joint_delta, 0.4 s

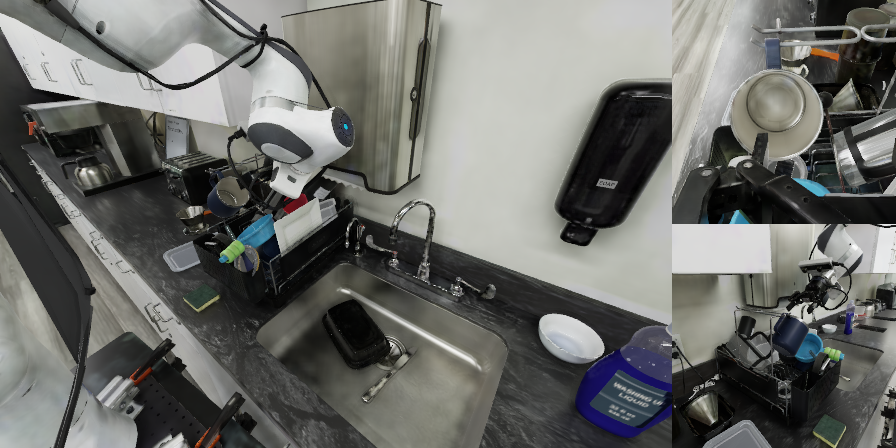R joints -1 3 -15 -125 61 101 54, 531 77 332, 10 86 -50, 99 -14 -3, 88. Camera 67 -469 605, 72 46 -52, 53 -85 -3

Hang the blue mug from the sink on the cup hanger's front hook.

R489488490516471465535500
